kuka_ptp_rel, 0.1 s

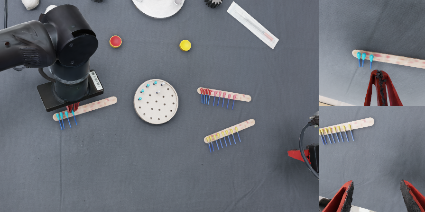R joints 21 111 -31 -23 -76 74, 256 -262 126, 7 19 -98, 15 -97 -18, 49. L joints -20 148 -84 2 89 -85, 361 204 40, -35 1 -94, 33 -94 -13, 4. Camera 300 191 719, 9 -24 -97, -3 -97 24

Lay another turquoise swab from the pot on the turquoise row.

R: GRIP(50.4)
L: PTP_REL {A1 0.34, A2 0.00, A3 0.02, A4 0.69, A5 -0.33, A6 0.02}
L: GRIP(0.0)
